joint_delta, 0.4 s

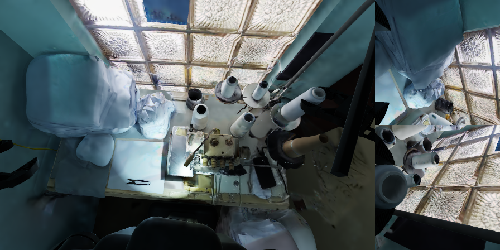R joints 52 -87 -67 -100 -69 33 46, 512 -397 312, 62 61 -49, 71 -71 1, 58. L joints 53 51 114 -138 80 82 -43, 265 433 349, 73 -34 -59, -41 -91 2, 94. Camera 194 -18 865, 32 2 -95, 8 -100 0

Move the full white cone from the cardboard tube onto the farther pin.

R528507533497505448483460
